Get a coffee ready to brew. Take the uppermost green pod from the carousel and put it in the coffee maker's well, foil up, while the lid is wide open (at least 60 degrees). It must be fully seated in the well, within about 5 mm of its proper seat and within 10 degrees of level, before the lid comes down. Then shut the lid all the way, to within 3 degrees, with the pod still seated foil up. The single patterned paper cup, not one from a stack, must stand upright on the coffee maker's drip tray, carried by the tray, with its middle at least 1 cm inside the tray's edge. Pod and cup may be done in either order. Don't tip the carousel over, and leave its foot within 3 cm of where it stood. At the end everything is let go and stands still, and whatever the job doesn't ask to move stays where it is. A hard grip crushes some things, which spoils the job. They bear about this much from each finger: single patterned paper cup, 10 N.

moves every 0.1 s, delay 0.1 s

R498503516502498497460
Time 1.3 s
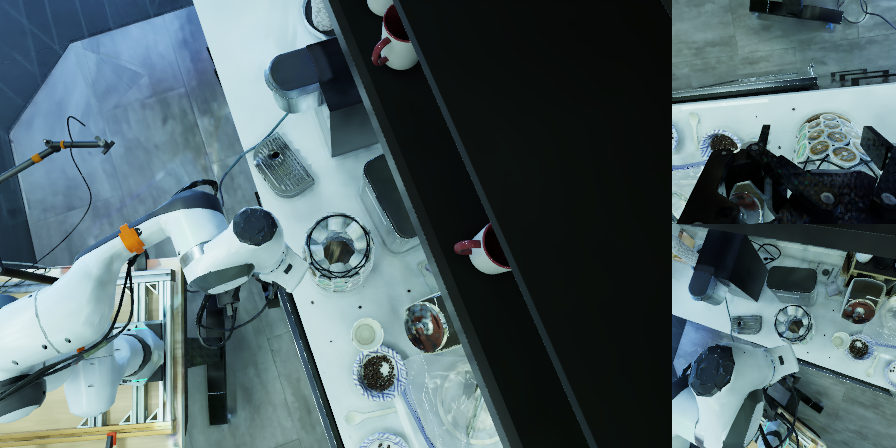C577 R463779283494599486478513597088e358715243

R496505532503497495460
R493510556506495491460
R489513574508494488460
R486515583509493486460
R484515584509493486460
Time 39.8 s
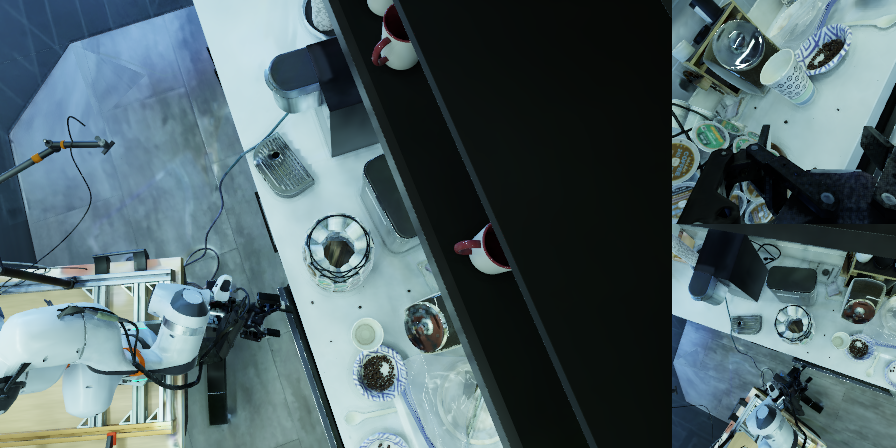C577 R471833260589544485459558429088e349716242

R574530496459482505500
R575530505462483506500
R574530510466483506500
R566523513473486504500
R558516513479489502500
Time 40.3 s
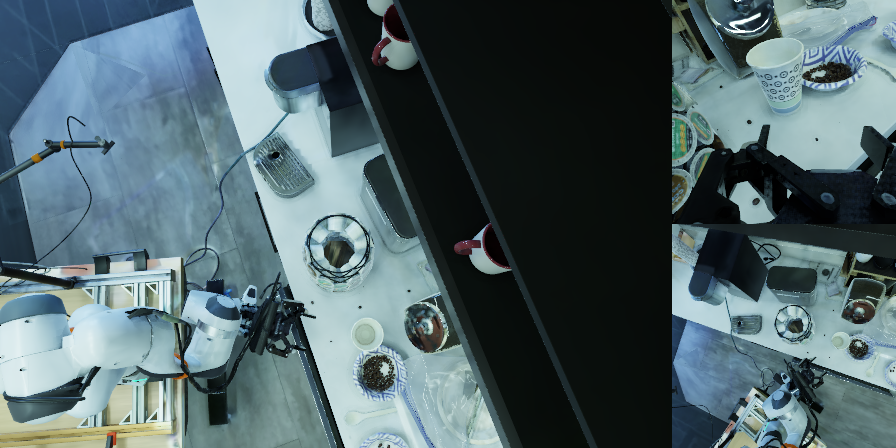C577 R489847254587545481474511404088e376717243

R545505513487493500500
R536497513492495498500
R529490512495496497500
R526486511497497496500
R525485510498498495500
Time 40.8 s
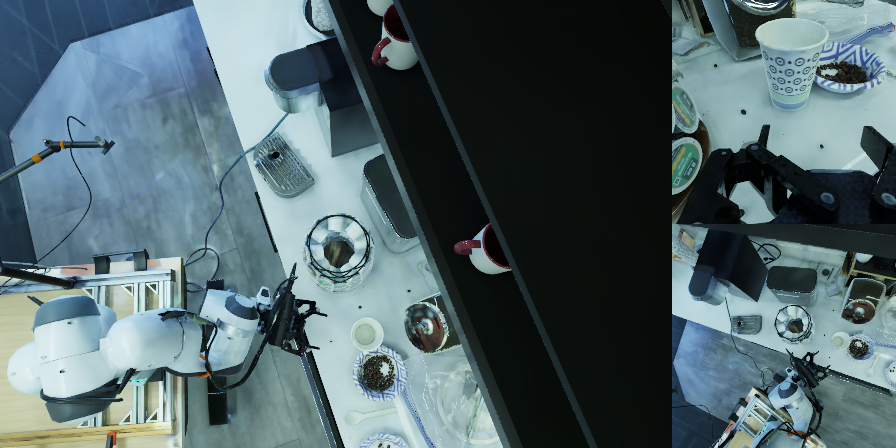C577 R494852255587546481478500402088e387721243

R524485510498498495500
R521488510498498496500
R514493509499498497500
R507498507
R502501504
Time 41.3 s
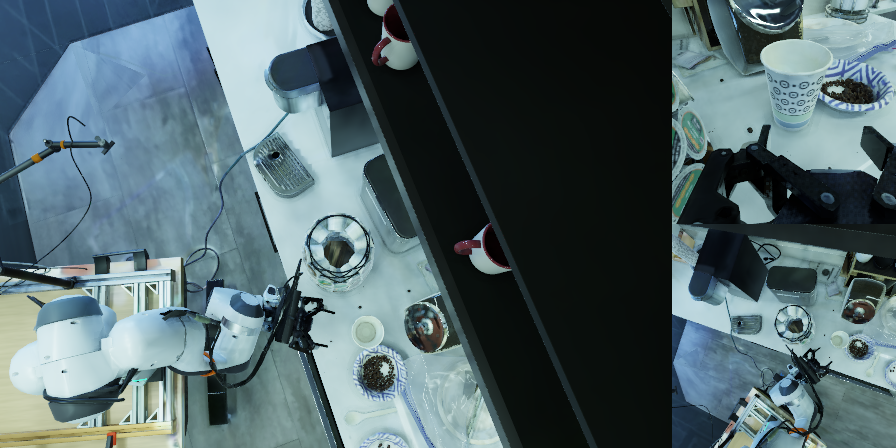C577 R500848257589542481480499402088e388721243

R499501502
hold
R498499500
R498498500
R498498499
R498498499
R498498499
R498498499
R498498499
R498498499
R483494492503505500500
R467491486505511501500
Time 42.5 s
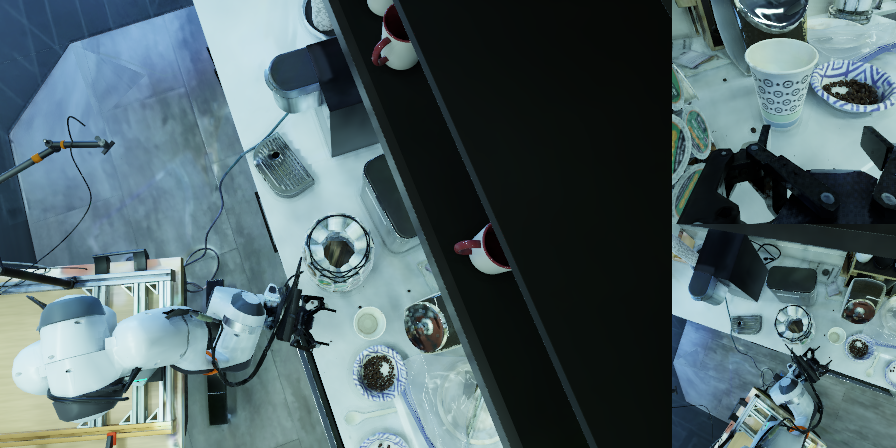C577 R500849257589542482480500402088e386721243

R445484476510521502500
R429476470514529502500
R428472472517534502500
R432470475518536501500
R446472480519537501500
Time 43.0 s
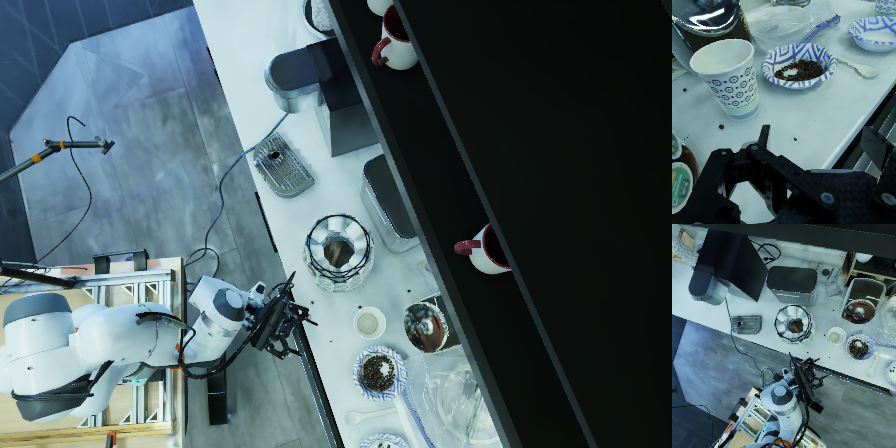C577 R480844247577549459446514417088e372717244

R457475484519537501500
R469480489519537502500
R477483491519537502500
R484486493518537502500
R491487496517537502500
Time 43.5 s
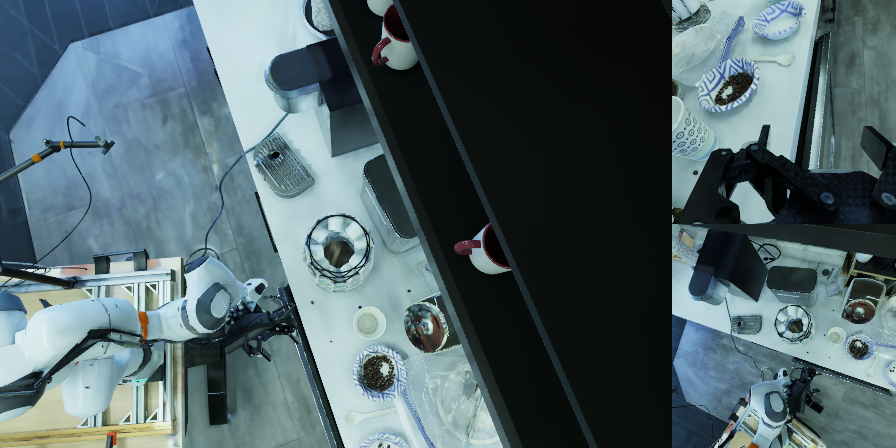C577 R467838241553560440416529455088e357715244

R497489499517538502500
R501491501518538502500
R505494503518539502500
R507498504518539502500
R511501505518540502500
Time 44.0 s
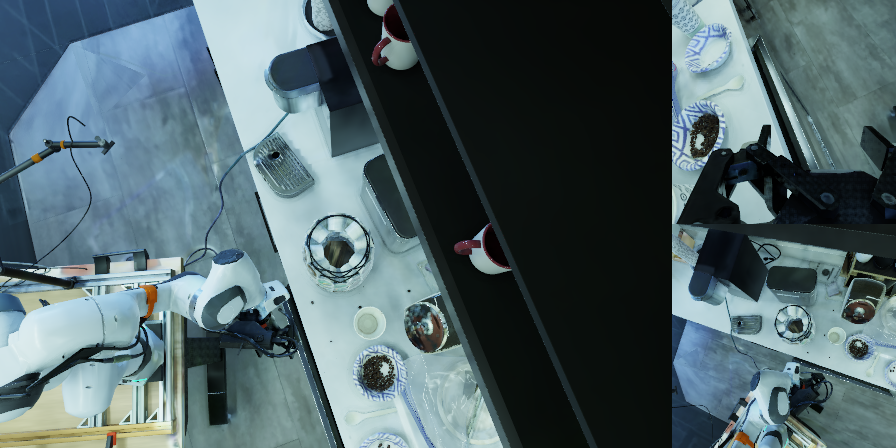C577 R463832238519575436407534513088e358715243

R513503506518541501500
R516503507518542501500
R518503507517542501500
R520504507517542502500
R521504508517542502500
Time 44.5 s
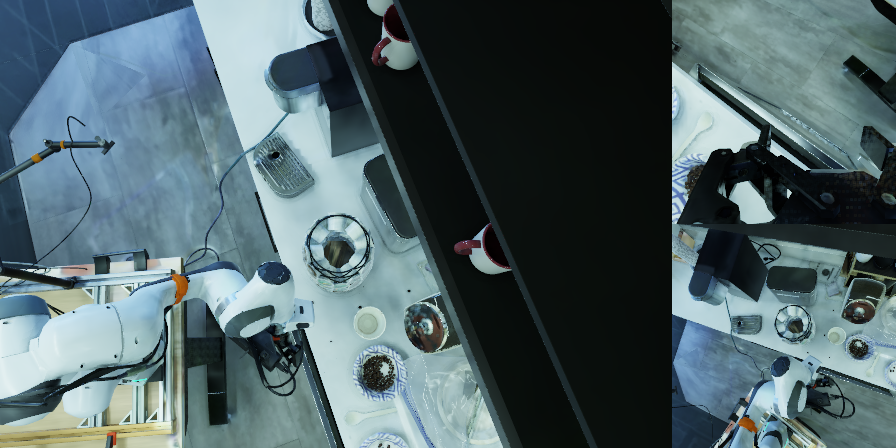C577 R464831238489586451428527564088e369716242

R522504509517542502500
R523504509517542501500
R525504509516542501500
R525504509516543501500
R526504509516542502500
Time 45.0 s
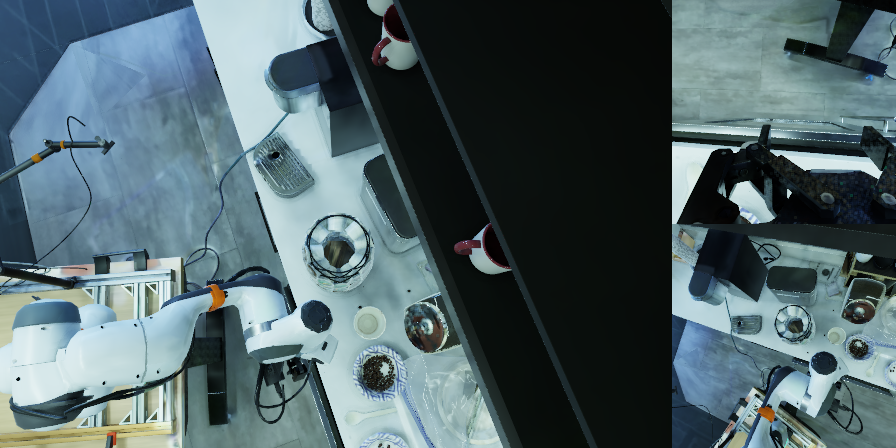C577 R468832240470593480472512595088e379718240

R527505509516542502500
R528505509516542502500
R528505508516542502500
R528505508517542502500
R529505507517542502500
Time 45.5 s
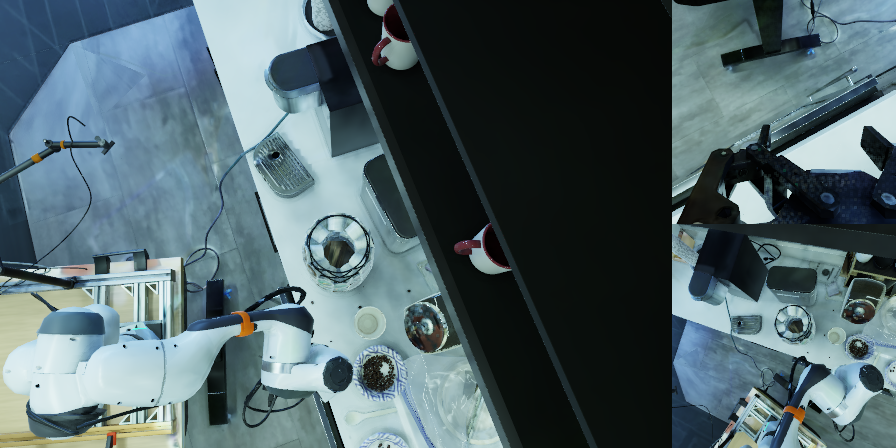C577 R473833242466593511520495598088e386720237

R530505506517542502500
R532506505516542501500
R534508505515543501500
R534509504515543500500
R532511503515543501500
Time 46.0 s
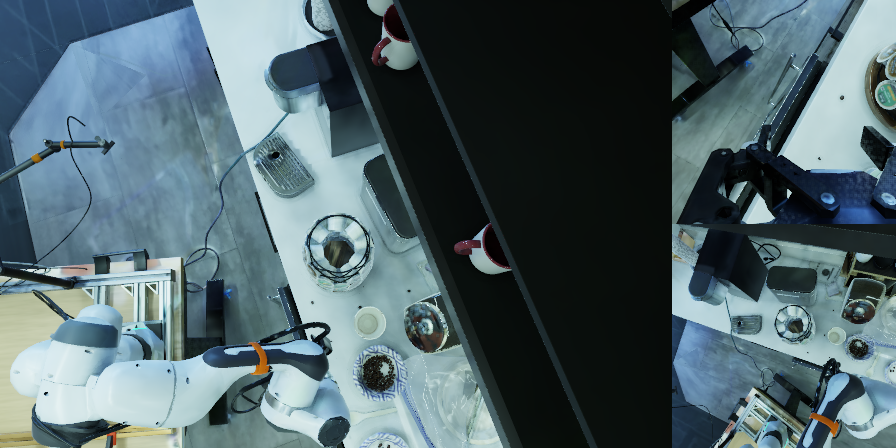C577 R480835246479585548571480567088e389722233

R530512502515543501500
R529513500515543501500
R529513499515544501500
R528513498515544501500
R527513497516543501500
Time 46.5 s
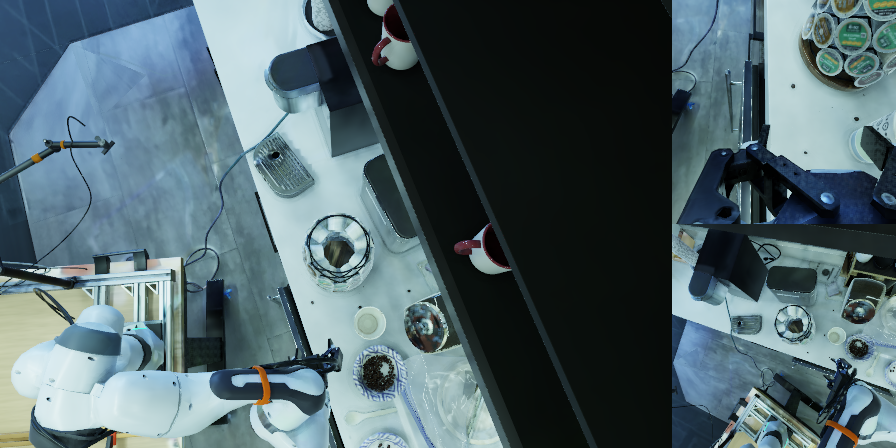C577 R488838249503573568594475523088e389722231

R525512496516543502500
R524512495516543502500
R524512494516543502500
R524513494516543502500
R523514494516542502500
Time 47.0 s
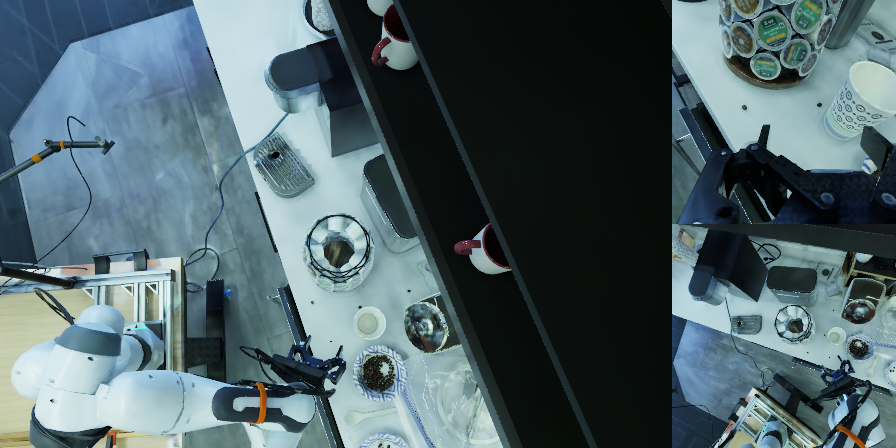C577 R497842251542555572590482461088e389722231

R522515493515541502500
R520516493514538502500
R518517492512535503500
R515516492509527502500
R512514491506521502500
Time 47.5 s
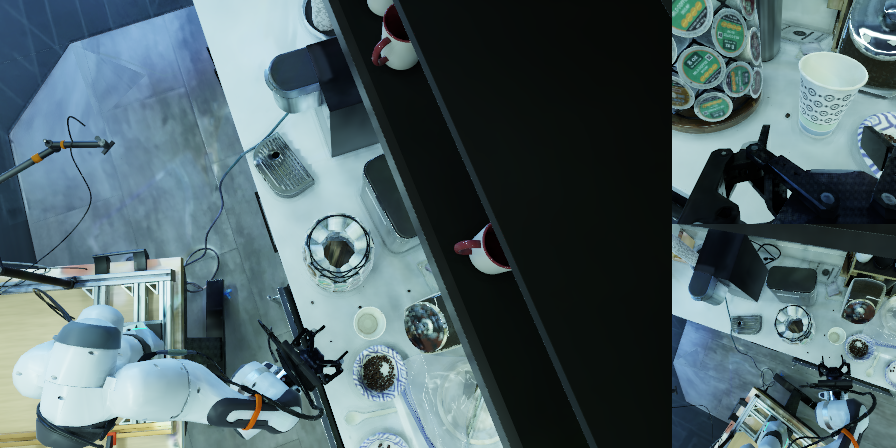C577 R503845253571542557563498423088e390722233

R509511490502514502500
R507510489499509501500
R505508489497505501500
R504507490497504501500
R504507490496503501500
